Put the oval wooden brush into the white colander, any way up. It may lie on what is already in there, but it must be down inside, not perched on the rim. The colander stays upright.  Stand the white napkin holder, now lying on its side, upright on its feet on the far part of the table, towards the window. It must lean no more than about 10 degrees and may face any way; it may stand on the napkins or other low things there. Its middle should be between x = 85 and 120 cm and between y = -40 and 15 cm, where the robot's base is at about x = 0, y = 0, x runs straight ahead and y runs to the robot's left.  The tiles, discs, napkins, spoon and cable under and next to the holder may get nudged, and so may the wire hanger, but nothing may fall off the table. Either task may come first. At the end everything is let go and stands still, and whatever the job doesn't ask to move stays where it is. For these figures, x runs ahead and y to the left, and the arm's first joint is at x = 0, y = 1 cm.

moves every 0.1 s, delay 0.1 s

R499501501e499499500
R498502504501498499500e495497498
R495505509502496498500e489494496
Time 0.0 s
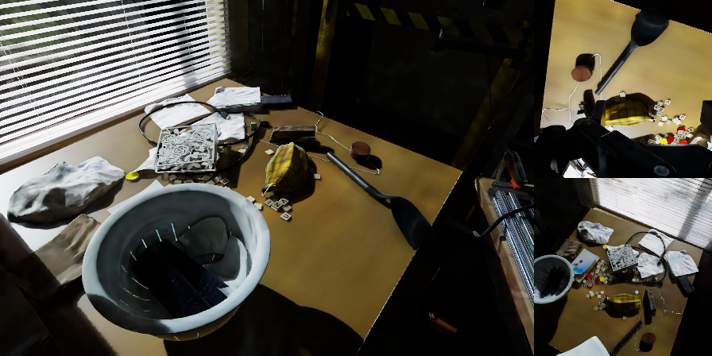C541 R576528376495599511461508408088e687477317

R492508516504492496500e481490494
R489512524506489494500e472486491
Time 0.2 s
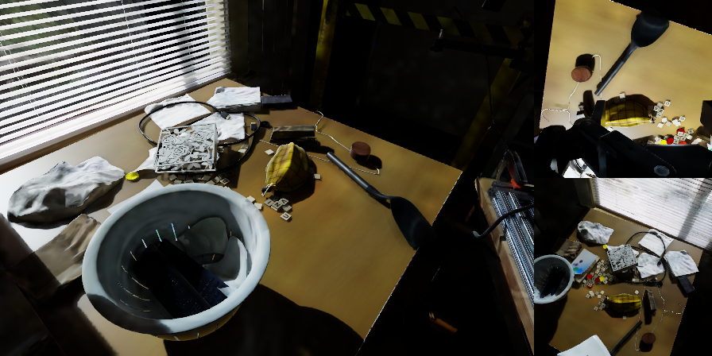C541 R575529377496599511463509407088e685476317

R486516532507486493500e463482490
R484520539507483491500e456480491
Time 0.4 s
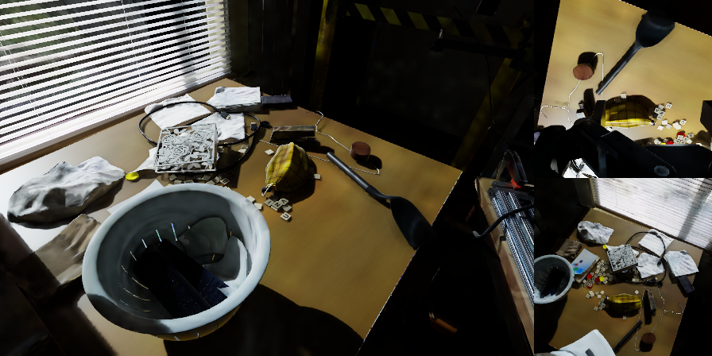C541 R573531381498599514471513405088e680473316

R484525544507481489500e449478495
R484530548506478487500e444478499
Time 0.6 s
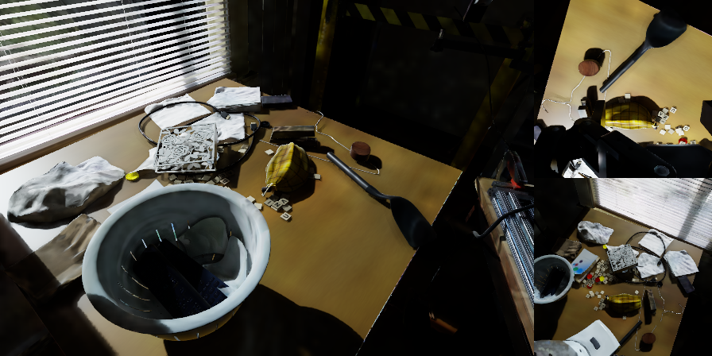C541 R572534385501599516478516404088e676471315

R484534551505475486500e440478505
R484539554503473486500e437479511
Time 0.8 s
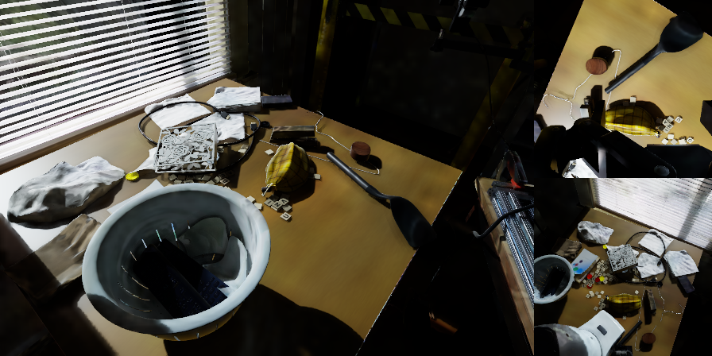C541 R570540391505598519490520402088e668468314

R485543556501470485500e435481518
R487547557498469485500e435484526
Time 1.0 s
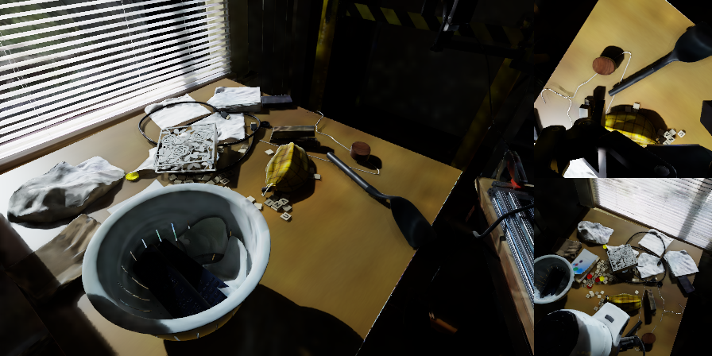C541 R569548400511597521509520402088e657465316

R489552556496467486500e436487533
R490556555494466487500e440490541
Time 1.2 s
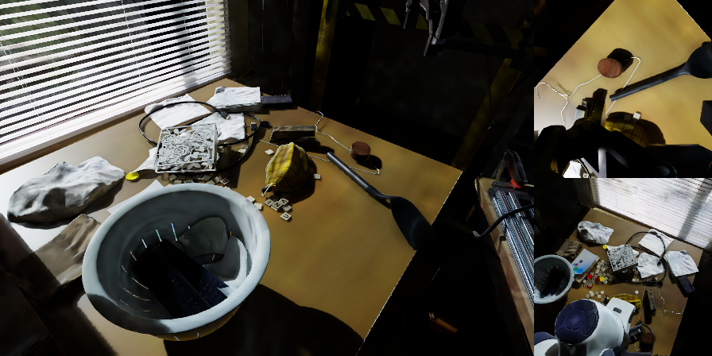C541 R568556408515597521525517405088e649463320

R492560552492465489500e445494547
R493562549490464491500e451498553
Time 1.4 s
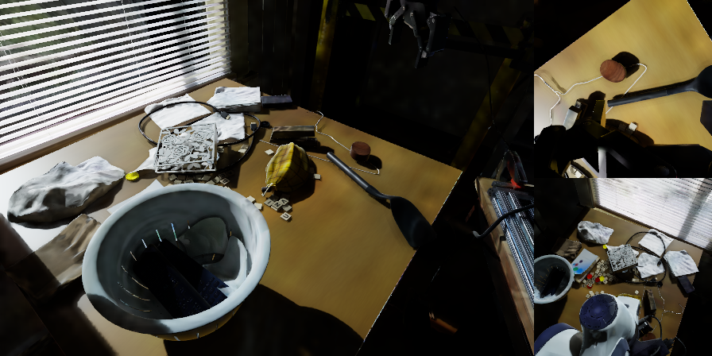C541 R568566414517597519542511410088e641462326

R494564545489464493500e457501557
R495563541488465496500e464505560
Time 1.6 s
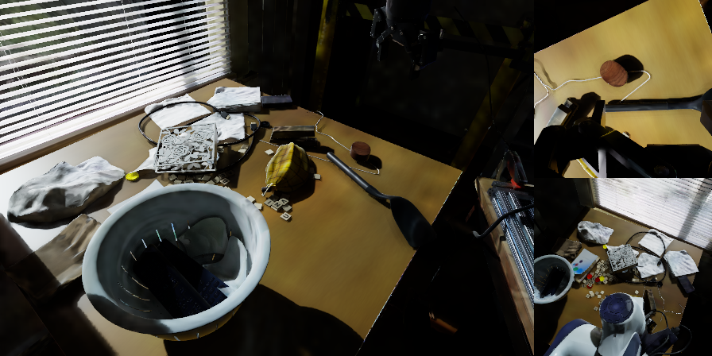C541 R568576420518597516557503418088e635462333

R495562536488466498500e472508562
R494559532488467501500e480510562
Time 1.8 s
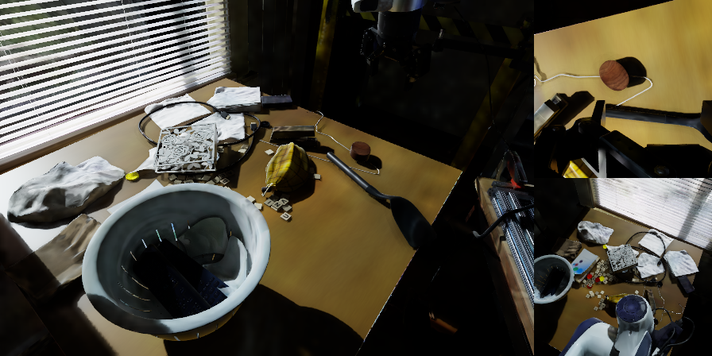C541 R569583424518598513567498426088e632463340

R493556528489468503500e486512560
R493551525490470505500e491514557
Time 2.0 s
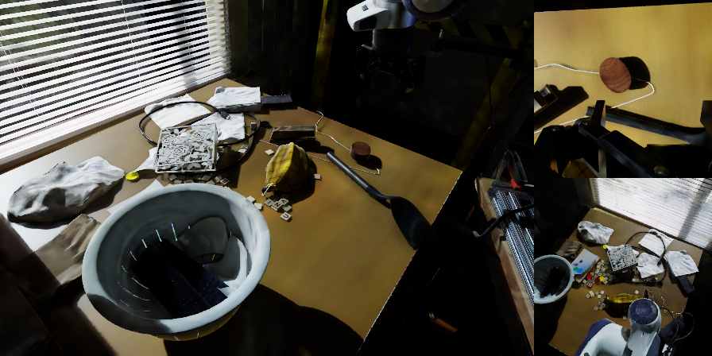C541 R569592427515598509577494437088e629464348

R492546522491472506500e497515553
R491540519492475508500e503515550
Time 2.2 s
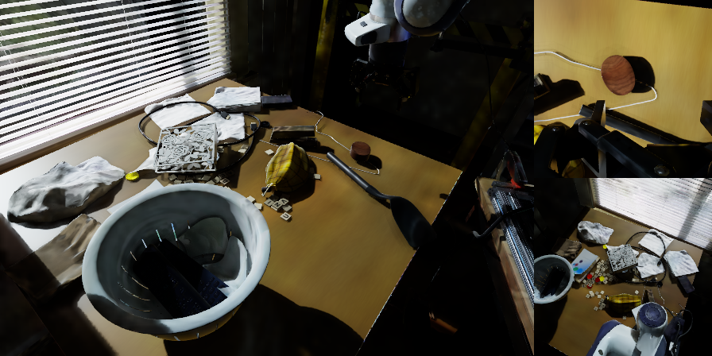C541 R569599429513599506585492449088e628466355

R489533517494478509500e506515544
R489527515495481509500e508514538
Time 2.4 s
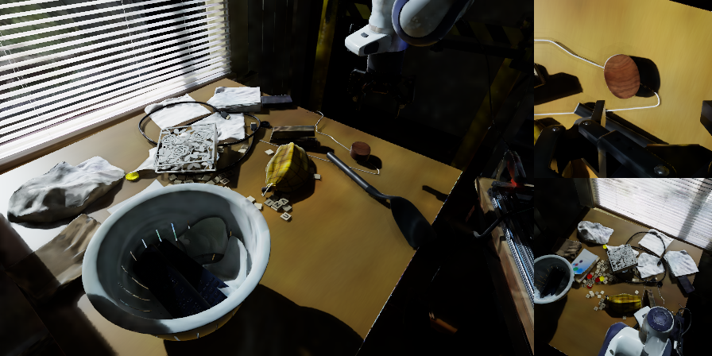C541 R569605431509600503591493459088e628468361

R489521512497483508500e508512531
R489515510498487507500e507510524
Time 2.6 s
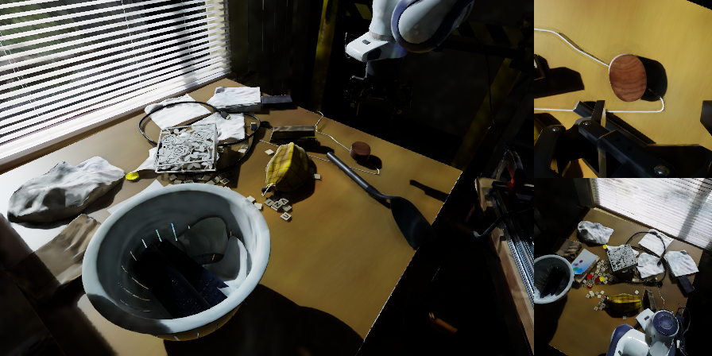C541 R568609432505600500594495466088e629470366

R490509509499490506500e506507516
R492503507500494504500e504504510
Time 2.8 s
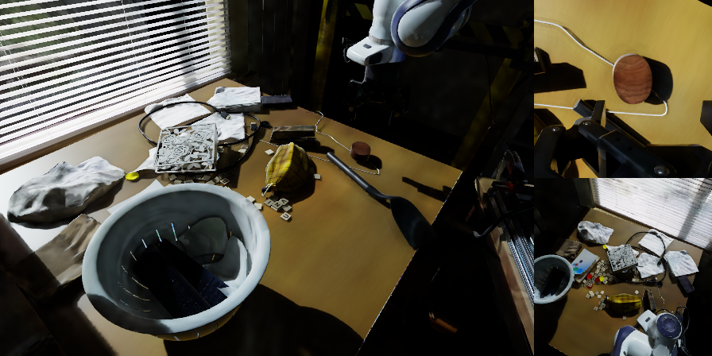C541 R567611433503600499596497471088e630471369

R493500507501496503500
R494498506502497502500
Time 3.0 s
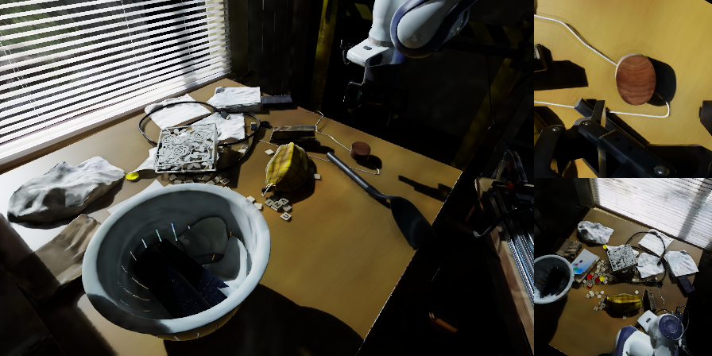C541 R567612433502600498596498472088e630471370

R495497506502497502500
R495498505502498502500
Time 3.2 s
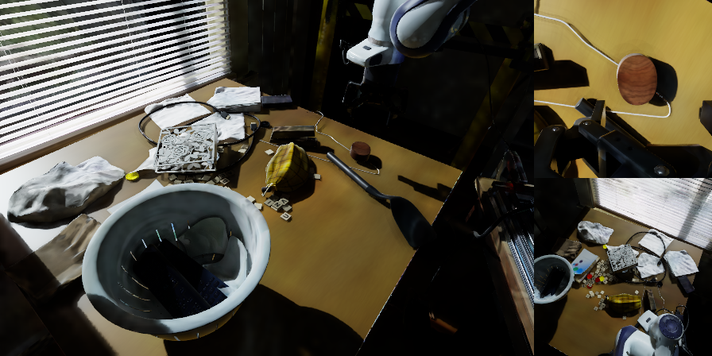C541 R566612433502600499596498473088e630471370

R497498505
R499499503
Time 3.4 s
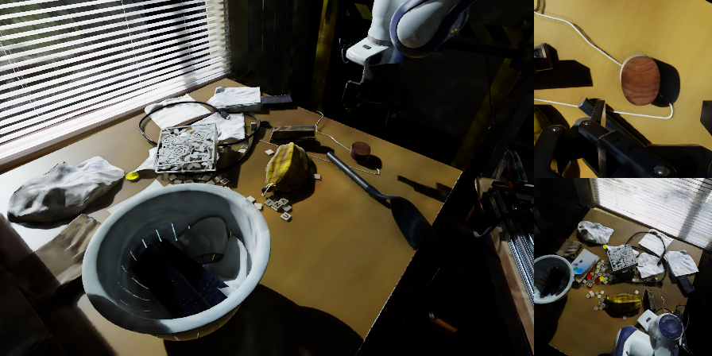C541 R566611434501600500596499474088e630471370

hold
hold
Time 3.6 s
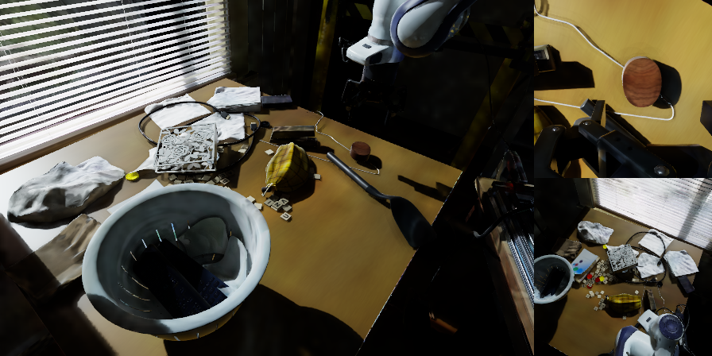C541 R566611434500600500597500474088e631471370

hold
hold
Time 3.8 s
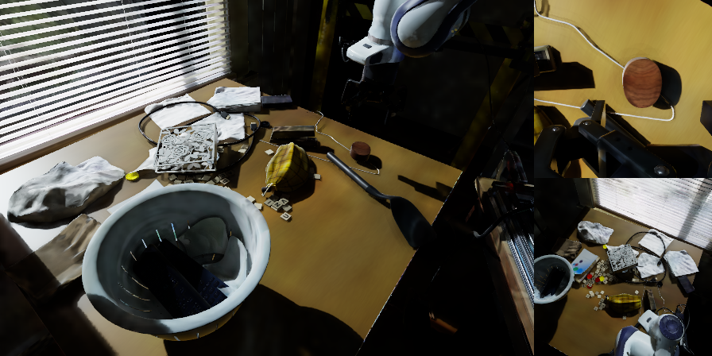C541 R566611434500600500597500474088e631472371

R500518500500497500500
R500536500500494500500
R500550499499494500500
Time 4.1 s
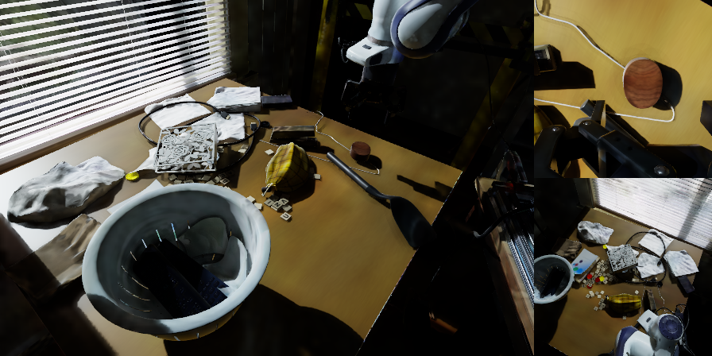C541 R565613435500600501598500478088e631473373

R500559498499497500500
R498556498
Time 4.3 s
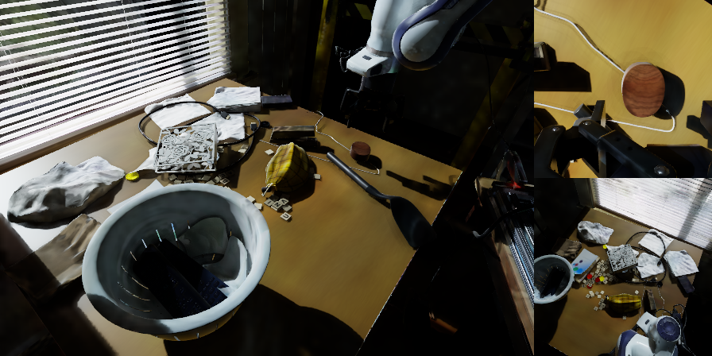C541 R566621434500600501598500482088e631476378

R496550500
R496532501
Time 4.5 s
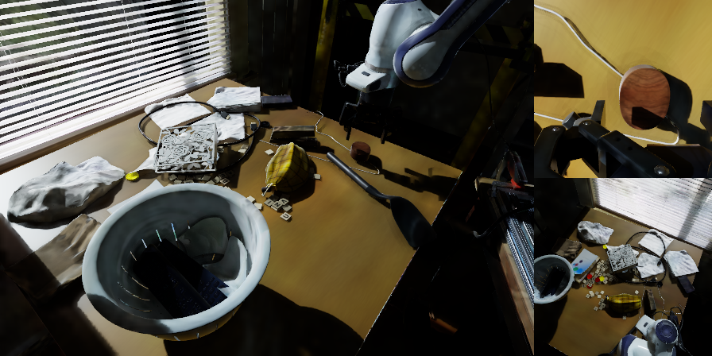C541 R566629433500600500599500483088e630480384

R496517503
R498506504
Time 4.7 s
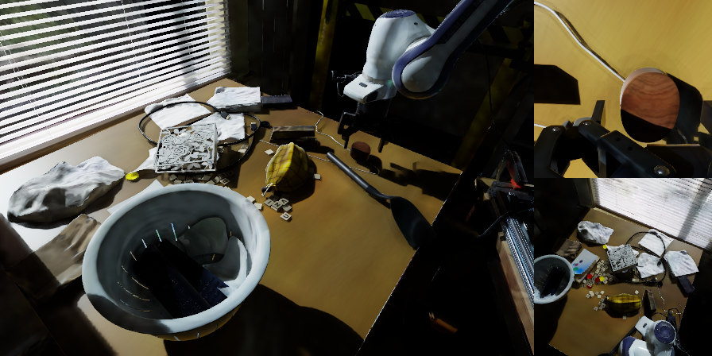C541 R566634433499600499599501483088e629483387

R499500504501503499500
R501499503501502498500
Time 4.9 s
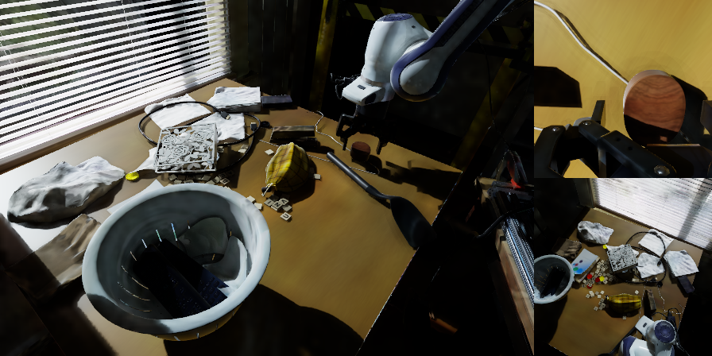C541 R565634434499600499599501483088e629484387

R501499502501502498500
hold
